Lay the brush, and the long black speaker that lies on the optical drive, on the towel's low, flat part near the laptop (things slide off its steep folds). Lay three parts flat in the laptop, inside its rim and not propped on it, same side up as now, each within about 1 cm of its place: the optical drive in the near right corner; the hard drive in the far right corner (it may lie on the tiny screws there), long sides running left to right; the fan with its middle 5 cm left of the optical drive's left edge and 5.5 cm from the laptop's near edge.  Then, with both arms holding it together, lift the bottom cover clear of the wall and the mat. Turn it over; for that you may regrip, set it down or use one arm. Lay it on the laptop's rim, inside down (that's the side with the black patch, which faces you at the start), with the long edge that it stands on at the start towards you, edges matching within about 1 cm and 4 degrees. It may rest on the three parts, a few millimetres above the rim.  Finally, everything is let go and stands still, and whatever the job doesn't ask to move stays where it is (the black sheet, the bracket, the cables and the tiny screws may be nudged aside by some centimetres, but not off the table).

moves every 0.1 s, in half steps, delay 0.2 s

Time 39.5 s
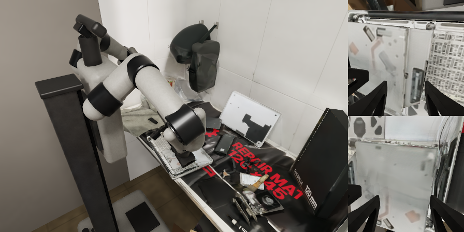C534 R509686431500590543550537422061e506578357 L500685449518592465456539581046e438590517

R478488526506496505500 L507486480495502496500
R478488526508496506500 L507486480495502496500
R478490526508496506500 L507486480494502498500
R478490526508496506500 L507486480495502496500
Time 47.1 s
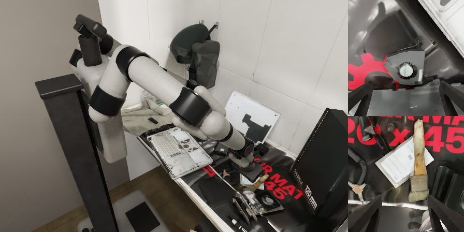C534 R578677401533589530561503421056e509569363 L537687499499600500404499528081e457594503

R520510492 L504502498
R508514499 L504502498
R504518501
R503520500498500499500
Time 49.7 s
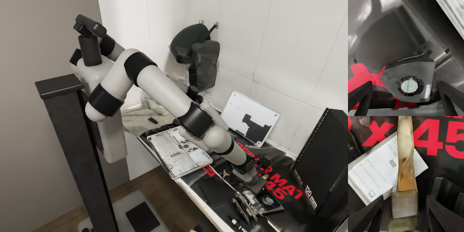C534 R585694399537588529562500422051e514584370 L538697500500600500404500528081e462599496

R496512499 L499506494
R495510496 L500502497
R495506496
R495506496
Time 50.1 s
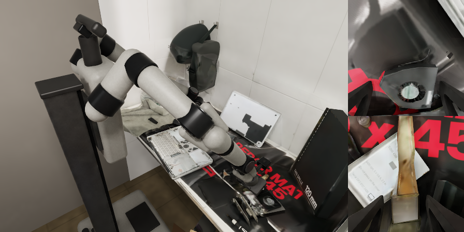C534 R585695399537588530562500422051e514585371 L538699499500600500404500528081e462600495

R495506496
R495506496
R495506496
R495506496
R497504498
hold
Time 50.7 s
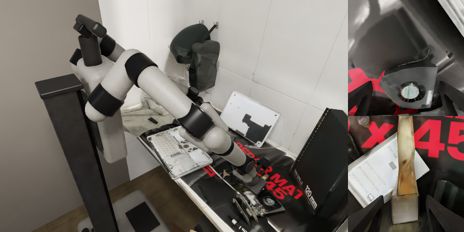C534 R585695399538588530562500422051e514585371 L538699499500600500404500528081e463600495

hold
R500500497497500500466 L500500500499500502465
R498500499497500500466 L500500500499500502465
R502498501500500500481 L498500499502500501479
R502498501500500500486 L498500499502500501485
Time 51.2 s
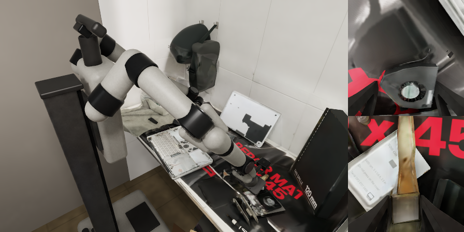C534 R585695399537588530562500422035e514585371 L539699499500600499404500528065e463600495

R502496501500500500486 L499500502500498500485
R502496501500500500486 L500500503500498500485
hold
hold
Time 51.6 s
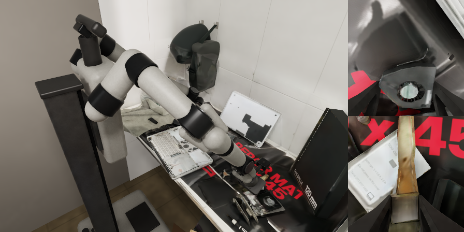C534 R585696399537588529562500422033e514585371 L539698498500600500404500529062e463600494

L498500503
hold
hold
hold
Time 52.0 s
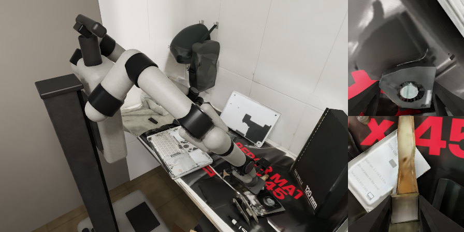C534 R585695399537588529562500422033e514585371 L539698498500600500404500528062e463600494

hold
R501484498 L500486500
R501466498 L500472500
R504438501501496498490 L499448504
R514412498501494496490 L500432507
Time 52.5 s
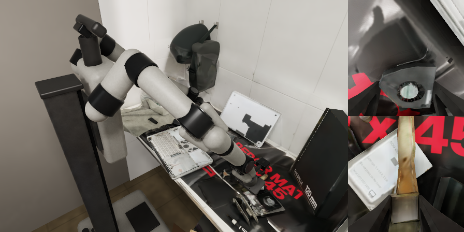C534 R583695399535589529563501422033e514584370 L538698497500600499404500528062e462599496

R521414505491488489490 L482440497503496500490
R522428514482482480490 L466454485503492500490
R518450523479480478490 L453474473502490501490
R517464525478480479490 L448486470502490501490
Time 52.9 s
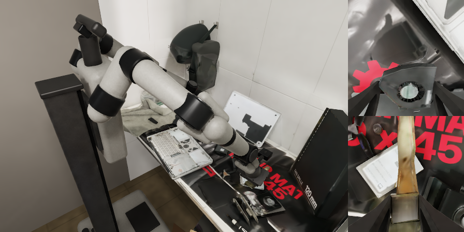C534 R585681399537589527568494427033e512575367 L537686494501600499404501527062e456594504

R521472522476480478490 L449492468500490500490
R520476527476480478490 L453494463500490500490
R516480532476480478490 L454498464501490498490
R518480530478480476490 L455496460501490498490
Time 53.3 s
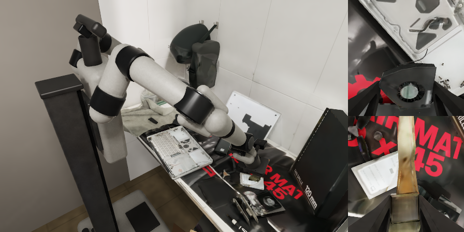C534 R587675402546587517575472440033e512571368 L526684486499600499402500519062e449591511

R518482530479480478490 L453496459500490500490
R516482529478480479490 L455496460500490497490
R518480530476478478490 L455498460500490497490
R516480532478478476490 L453498459500490500490
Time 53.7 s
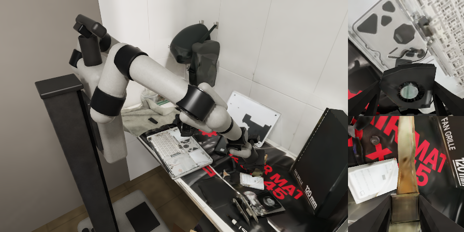C534 R590673406557582510577452458033e513571372 L516684477499600500401499512062e446590513

R516480532478480476490 L455500457500490500490
R516482529476480478490 L453500456500490497490
R518480530478480479490e506514509 L453502456498490499490
R520478527478480476490e505516506 L451504455499490502490
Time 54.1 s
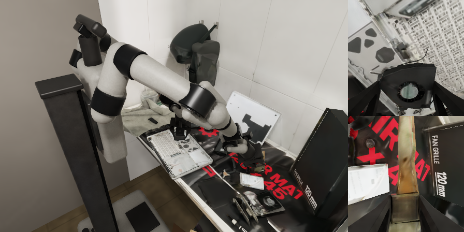C534 R592671410567574505573435480033e514572376 L506683469500600500400500504062e444591514

R517482525479480478490 L459506458498492499490
R509492521477480481490 L459510458498494499490
R507492527477480481490 L465516463498494499490
R510488524480482480490 L475520467498494499490
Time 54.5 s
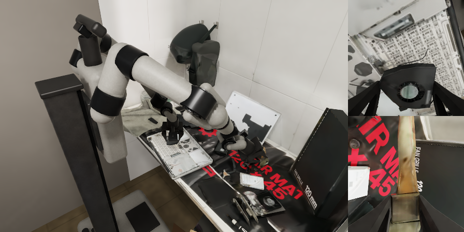C534 R596667414577563503563423503033e515575377 L496684462499600501400500497062e442594514

R508494513488490489490 L486514478
R505494516490490490490 L495518486
R509488521486486485490 L502522494
R509490521486486485490e501520496 L501524496
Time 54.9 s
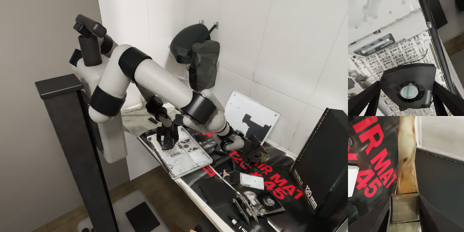C534 R597665417583555503553418520033e516579377 L491688457499600500400499493062e442599512

R505496511493494493490e498520489 L502514494
R500502507497496498490 L505510494
R504498501494494495490 L506510495
R508494503492494494490 L505514496
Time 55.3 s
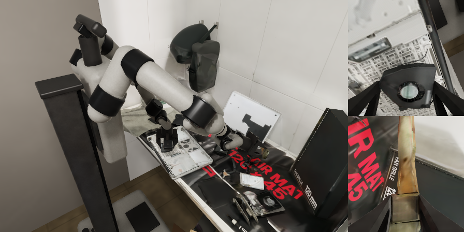C534 R598663422588548506544416531033e516582377 L490691457499600500400499493062e442601512

R506496505492496494490e498516489 L505512496
R505496511494494495490e498520486 L504512495
R500500510495494496490 L504512495
R501504496494498498490 L504510495
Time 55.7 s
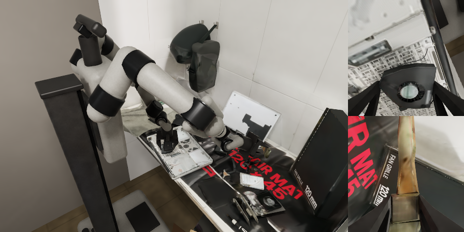C534 R600661423590544507538415537033e516584377 L490693457499600500400499492062e442603511

L505504496
Re497508490 L505500496
Re497508490 L505500496
L505500496
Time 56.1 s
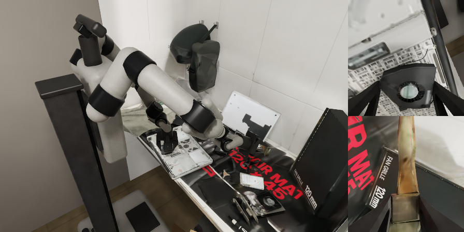C534 R600662423590542508536416540033e516585376 L490695457498600500400498493062e442603511

L505500496
L504500495
hold
hold
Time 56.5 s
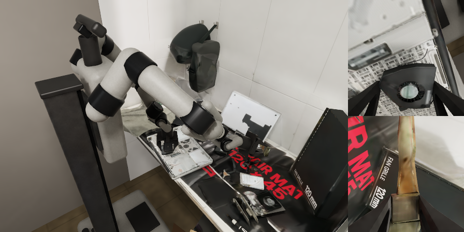C534 R599662423590543508536416540033e516586375 L491695456499600500400499493062e442603511

hold
hold
hold
hold
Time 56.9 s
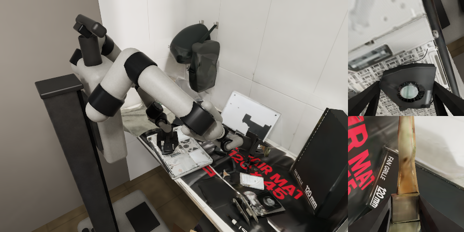C534 R599662423590543507537416540033e515586375 L491695456500600500400500493062e442604510

hold
R510496510 L500500500500500500514
R520494517 L500500500500500500514
R538486530 L500500500500500500511
R545484543502500501490
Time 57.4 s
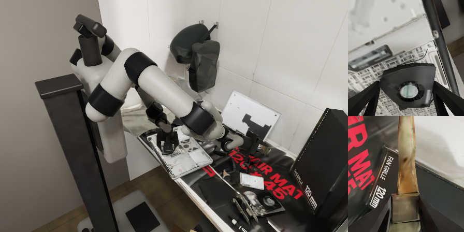C534 R600662423590543507537416540033e516586376 L491695456500600500400500493068e442604510

R552474550e509518531 L500484500
R551474552502500501490e510520534 L499466502
R544488545 L502442504
R539492541500502503490 L502430511
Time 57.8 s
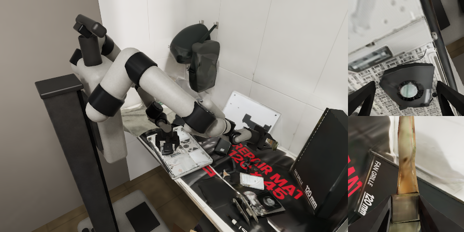C534 R611657430590543506537416540033e517589382 L491693455501600499400501494074e442603511

R525494533 L504448515
R529486541 L516452522501496496500
R543484543502500501490 L522448531500496493500
R538492550 L537448541501496488500
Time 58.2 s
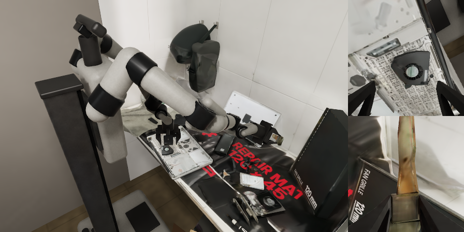C534 R618657435589545504540417539033e519591389 L493682455502600499400502495074e442596513

R522504558 L541462545501496488500
R509520556 L544472549499496487500
R505522548 L548472547501496486500
R502526541 L549472548502494484500
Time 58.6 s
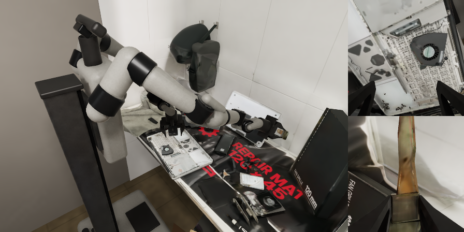C534 R625655443590544504539417539033e519594400 L500674462510600499401510493074e439591517

R501528540 L552470548500496483500
R500526544 L551472552500496483500
R499524546 L549474555502494484500
R496528546 L550474551502496484500
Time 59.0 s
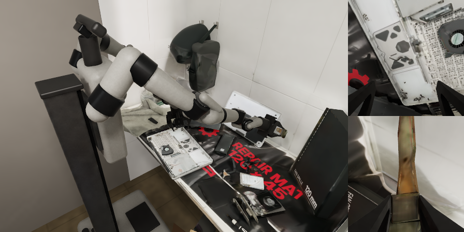C534 R628658449590544503539416538033e517598411 L509669470521598498403521491074e436588519

R494532545 L549472548500496483500
R489528532 L548474550500496483500
R485524521 L548476550501496486500
R494512508502492501490 L546478548501496486500
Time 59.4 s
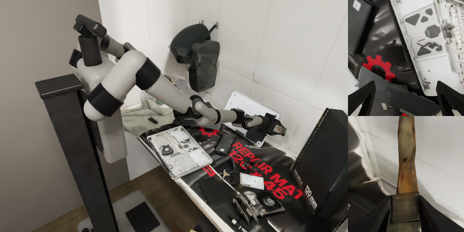C534 R630661455590543503539416538033e515605418 L520663479533594498406533489074e433587521

R499504504504484501490 L548474547499496484500
R504500495510472497490 L545476547499496484500
R511490481513466492490 L546476548499494484500
R508490471515466493490 L546476546499496484500
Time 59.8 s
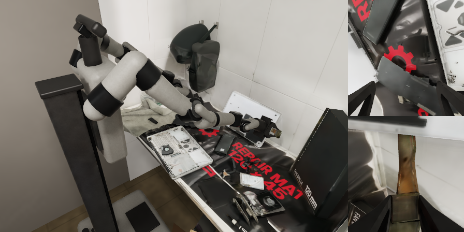C534 R627666457588547512539417539033e515606416 L530658488544590499411543488074e432587522

R497498473518466496490 L549476545499496484500
R488502472520468497490 L549480545501496486500
R480510466517472500490 L549482545501496486500
R476504475516476499490e494518446 L552480538499498484500
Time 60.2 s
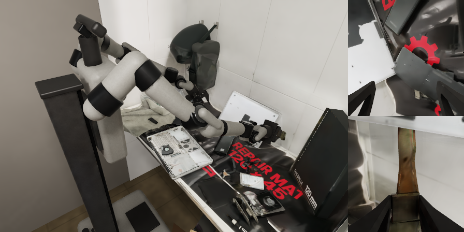C534 R628665453583541538526411538033e517606404 L540654498553585500416553485074e432588522

R475498477514480498490e493518445 L553482539500498483500
R469498478510486500490 L552486540499496484500
R469500475507492500490 L552490538499496484500
R469496475506496499490 L555490537499498484500
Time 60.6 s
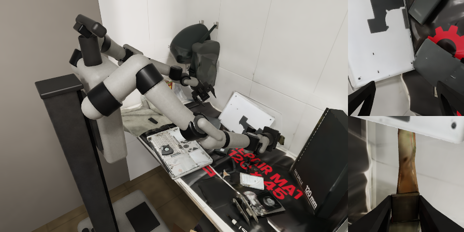C534 R623666447575537555521408533033e516609393 L550650507562578501423562483074e435591521

R469494475e484504434 L556494536501498486500
R468492476e482502433 L556496538501496486500
R466500475497504500490 L557496534501498486500
R469498475493508500490 L555496533499498487500
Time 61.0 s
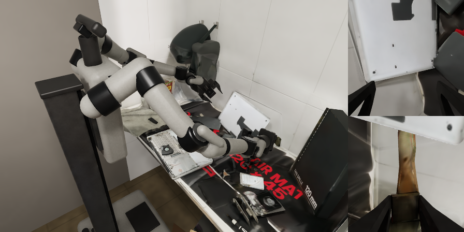C534 R616664444574534559519406530033e514608380 L561649516570571503431570482074e440594518

R465496480493508500490 L557496534498498486500
R464498481494508501490 L535496516499498492500
R464498481494508501490 L512498497
R463500486494510501490e486494465 L503498492
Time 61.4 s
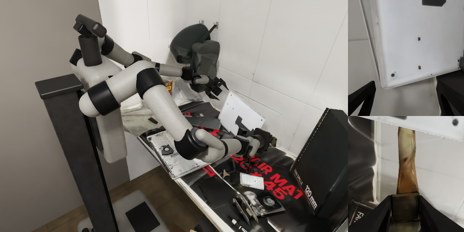C534 R610661441577534554519407531033e512605370 L572649524577564505438576482074e448597513

R462502487494510501490e484498468
R458510489496510502490
R461506489494512501490
R475506494496508502490
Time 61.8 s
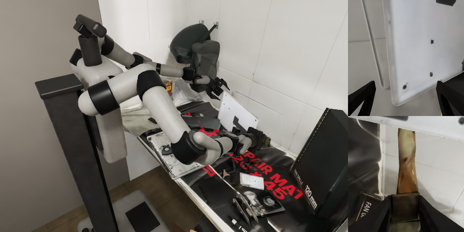C534 R602660439580536548521408533033e509603364 L573649523577564505438576481074e449597512

R478506496499506502490
R479504492499508502490
R472508497499506502490
R484506498e491512491
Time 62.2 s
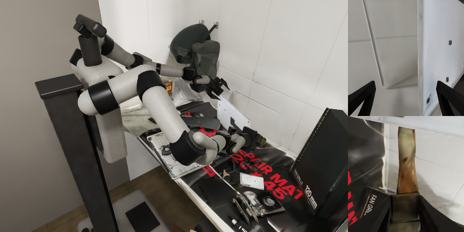C534 R597660438583537542523409534033e508601362 L573648523577564505438576481074e449597512

R488504496499504502490e491512491
R484510495499504502490
R485506497497504500490
R487506498498504499490
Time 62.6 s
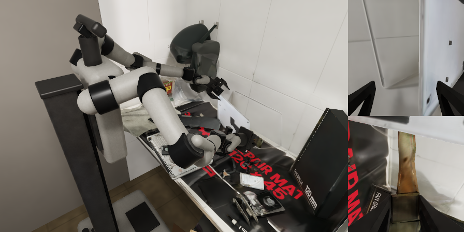C534 R594660438584538540525409533033e507602360 L573648523577564505438576481074e449597512

R487506498499504502490
R484506498
R486508499499502502490
R490508500
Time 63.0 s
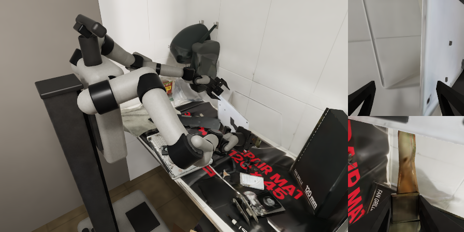C534 R592660437585537537525409533033e507602360 L573648523577564505438576481074e449597512

R493510500
R496506499
R496506499
R494506501
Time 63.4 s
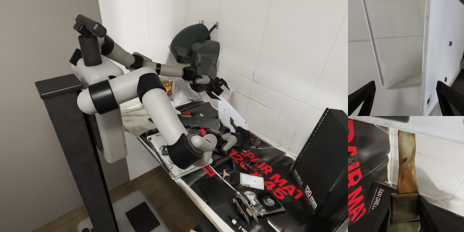C534 R591660437585537537525409534033e507602360 L573648523577564505438576481074e449597512

R496506502
hold
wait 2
R501498488500500507490 L494508498498500506460
R502492477498498516490 L491516496497500515460
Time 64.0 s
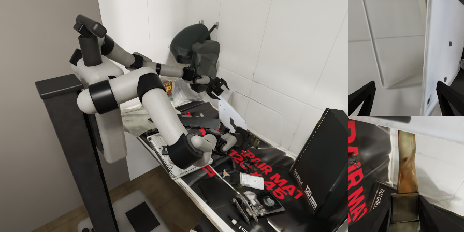C534 R591661437585538536526409534033e507602359 L573648523577564505438576481074e449597512

R506482458497492528490 L483522493494500528460
R512474442496492532490 L479522495493498534481
R513464441495492531490 L485508494493498534500
R502468450496490532490 L486506492493498534500
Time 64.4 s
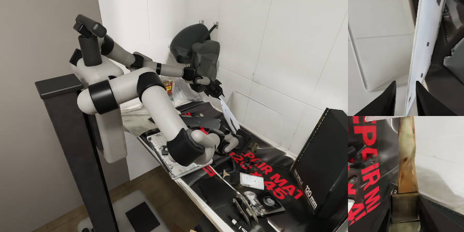C534 R589663431575553539541416535033e507594356 L569654522567575503427565479021e450596511

R476486468498490533490 L490500493491498536500
R461498479496492532490 L495494494491498536500
R446510493496492529490 L500490490493502534500
R439516503498492526490 L503492485493504534500
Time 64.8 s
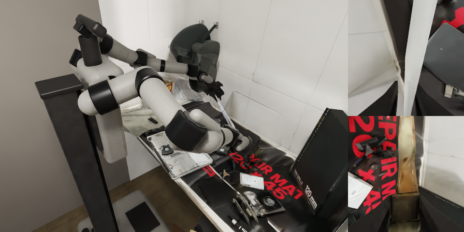C534 R586661423557571541558429540033e506578352 L565658522543590499413542473019e456591507

R435518507498492526490 L506494482496504519500
R438516507498494526490 L502504470495504506500
R439512513500494524490 L500508480
R438512514499494522490
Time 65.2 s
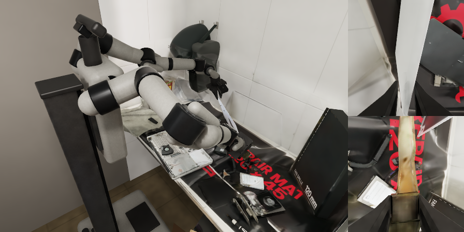C534 R573666423539582542569444545033e505573352 L565656521528596496407526473020e466586498

R438510521499494522490 L498500506
R440508525499494522490
R443506530500494517490 L498500503
R444506533499496514490
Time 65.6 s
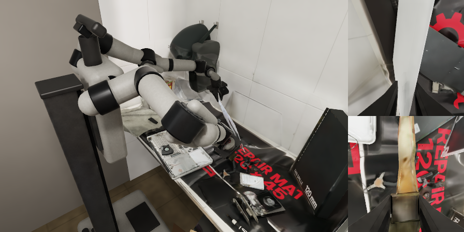C534 R559670426523588542576457548033e504572351 L565657519527596494407524473020e466587497

R442506539501496516490 L500498503
R445504542501496516490 L502496501
R448502544501498513490
R446500547499498512490
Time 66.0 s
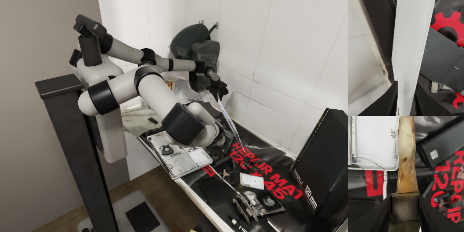C534 R546672432510590542579467551033e505574352 L565657519527596494407524473020e466587497

R446498550501496513490
R449498550502496511490
R450500548500498510490
R448500548500496510490e512522521
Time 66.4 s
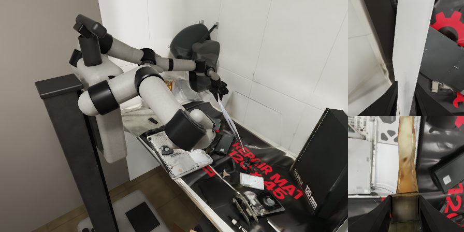C534 R535673441501591541581476553033e506579353 L565657519527596494407524473020e466586497

R446500550500496510490e512520524
R462494552503496507490
R464492553503496507490
R453498548500498510490
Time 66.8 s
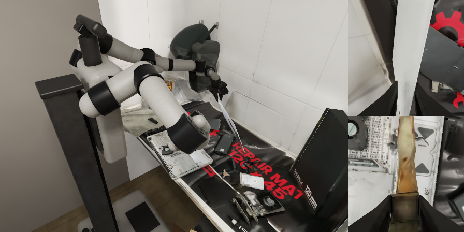C534 R521675450491591540582484555033e507585356 L565657519527596494407524473020e466586497

R444500550502496511490
R445498552502496511490e513524537
R448500548500498510490e515522541
R460496552501498506490
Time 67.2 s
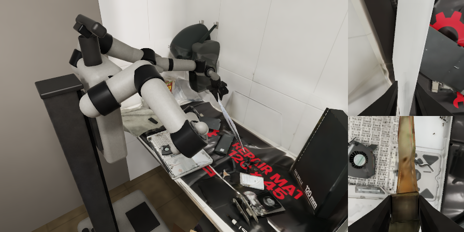C534 R511676459483590539582491557033e509593361 L565657519527596494407524473020e466586497

R464494556503498502490
R452498552502498504490
R449502550502500504490
R452502552502500504490
